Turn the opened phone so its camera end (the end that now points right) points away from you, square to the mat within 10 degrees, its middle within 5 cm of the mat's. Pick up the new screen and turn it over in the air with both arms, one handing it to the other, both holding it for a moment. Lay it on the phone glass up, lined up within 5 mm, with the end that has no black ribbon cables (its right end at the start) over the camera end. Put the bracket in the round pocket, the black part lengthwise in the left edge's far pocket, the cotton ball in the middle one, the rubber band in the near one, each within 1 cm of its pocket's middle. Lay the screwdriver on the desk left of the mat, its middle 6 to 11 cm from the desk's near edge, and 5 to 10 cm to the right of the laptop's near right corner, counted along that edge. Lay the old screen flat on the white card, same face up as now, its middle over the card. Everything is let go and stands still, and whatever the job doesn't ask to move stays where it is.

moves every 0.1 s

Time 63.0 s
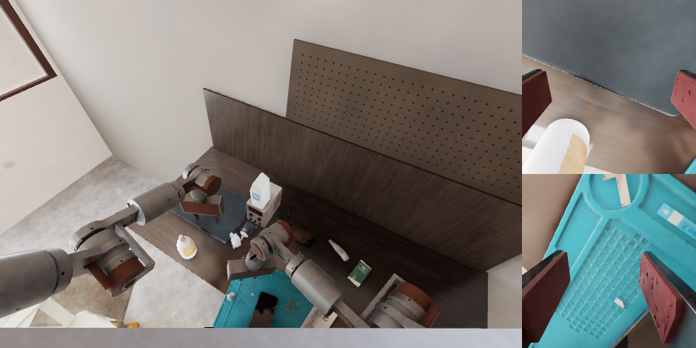C550 R492734321485599507598514514045e564645262 L448727377500600501599500489078e415624305 E500550

R550507461491538499500e506519433
R572512463492540495500e507514433
R583514463493537492500e508509438
R577513465494530491500e506504451
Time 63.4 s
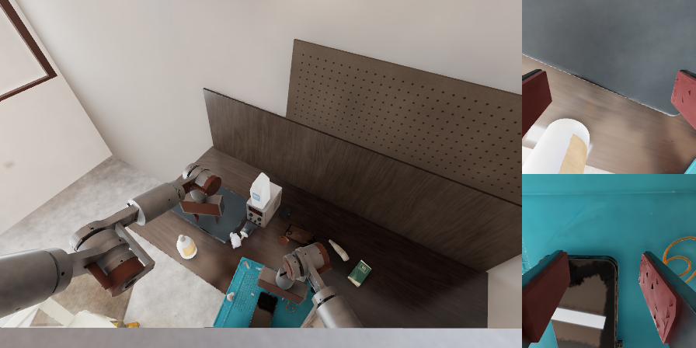C550 R522738307496600503591505459045e567651238 L448727377500600501599500489078e415624305 E500550

R551509475496519494500e504501470
R520504489498507498500e501500489
R504501498
hold
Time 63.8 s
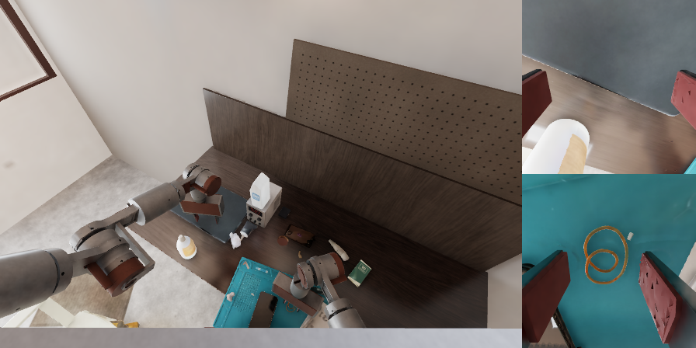C550 R531740302499600500586500449045e568651231 L448727377500600501599500489078e415624305 E500550

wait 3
R500501500
R500502499500501499500
R500502500
R500502500e513505507
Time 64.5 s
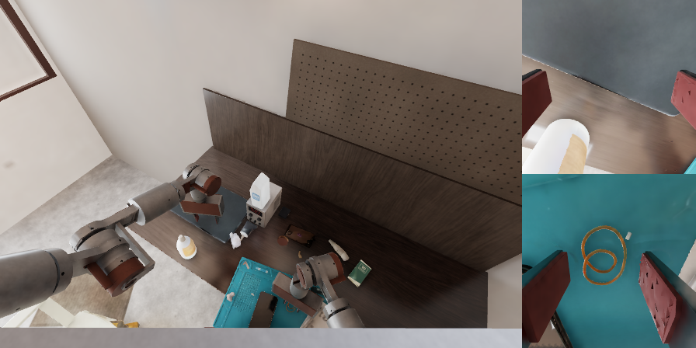C550 R531741302500600499585499448045e568651231 L448727377500600501599500489078e415624305 E500550

R501502500500501500500e516506508
R503502501
R500502500
R500502500
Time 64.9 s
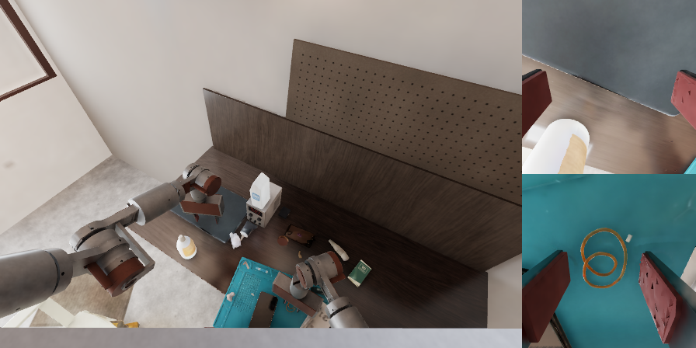C550 R531742302501600499585499447045e572652233 L448727377500600501599500489078e415624305 E500550

R500502500e510503506
R500503500e512504507
R502503501
R501502500
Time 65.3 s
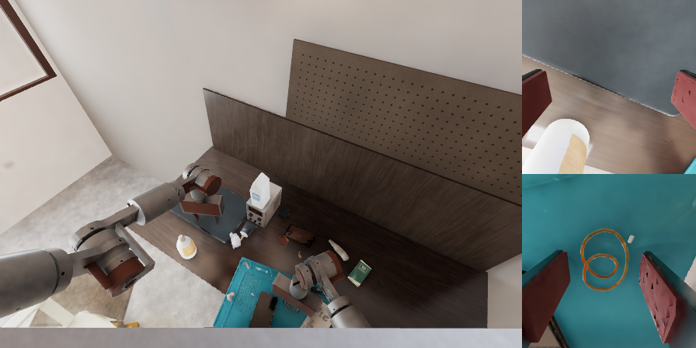C550 R531743302500600500585499447045e575653235 L448727377500600501599500489078e415624305 E500550

R500502500
R500503500
R500502500e509502506
R500502500e510503507
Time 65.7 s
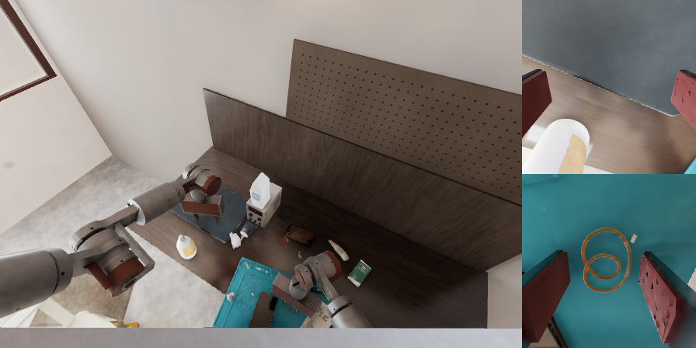C550 R531743302500600500585500447045e576654236 L448727377500600501599500489078e415624305 E500550

R501502501
R500502500
R500502500
R500502500
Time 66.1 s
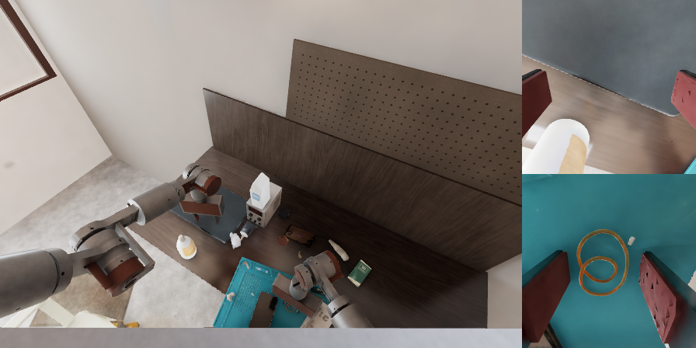C550 R531744302501600499585499447045e577654236 L448727377500600501599500489078e415624305 E500550

R500502500e506501505
R500502500e508502506
R500500500
R500500500
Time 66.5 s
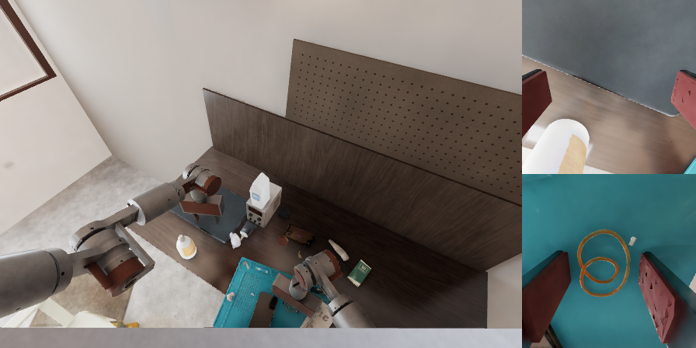C550 R531744302500600499585499447044e579654238 L448727377500600501599500489078e415624305 E500550

R500500499
R500499499
hold
hold
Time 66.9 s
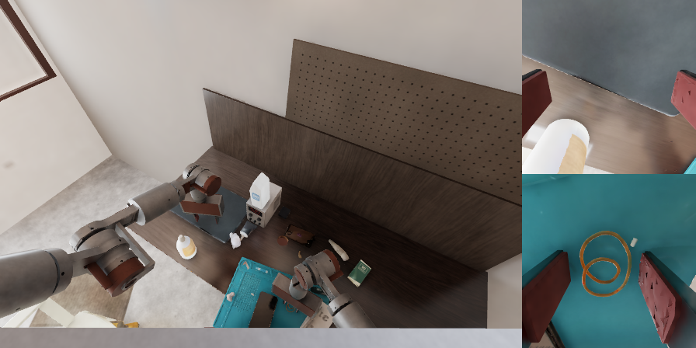C550 R531744302500600500585500447045e579654238 L448727377500600501599500489078e415624305 E500550

R501501500
R501501500500500500480
R500501500500500500480
R499500500500500500492
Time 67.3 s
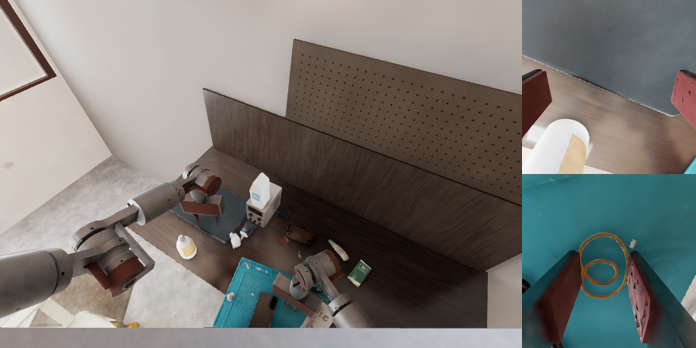C550 R531744302500600500585500447029e579654238 L448727377500600501599500489078e415624305 E500550

R500500500
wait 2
R499493500500500500506
R498486500
R497484500
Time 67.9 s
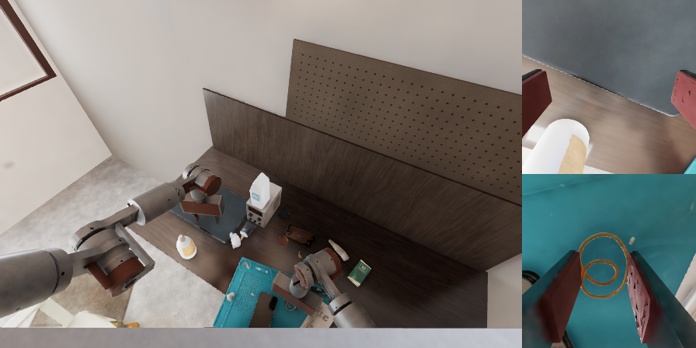C550 R531741303500600500585500447029e579654238 L448727377500600501599500489078e415624305 E500550

R497484499
R498491499e504501504
R500498500e505501504
hold
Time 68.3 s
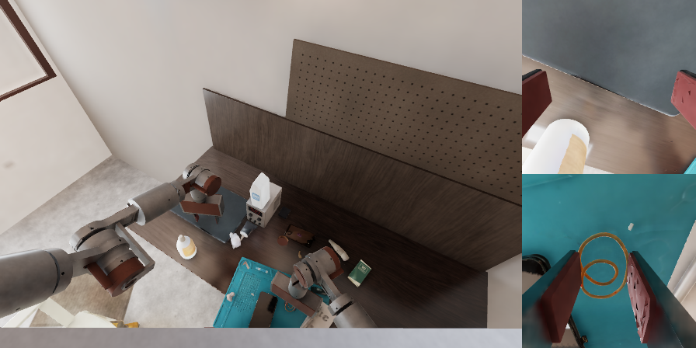C550 R530738301500600500585499447029e579654238 L448727377500600501599500489078e415624305 E500550

hold
hold
R482500499500498502500e494499504
R440501496501494507500e480495514
R397500492502490511500e465490524
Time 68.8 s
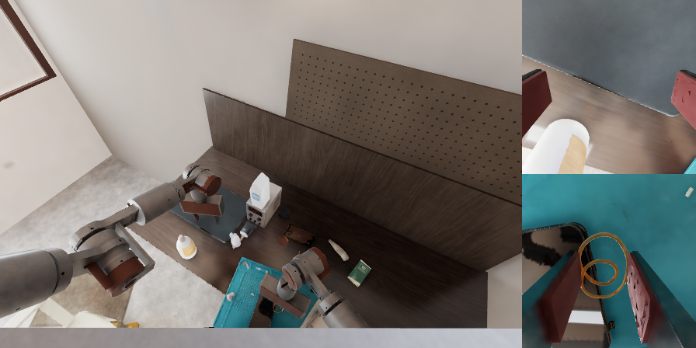C550 R513739300494600500588505452029e574653242 L448727377500600501599500489078e415624305 E500550

R379498486503488512500e456484531
R388496484504489511500e456481530
R415496486505491508500e464482524
R450497492504495504500e477487515
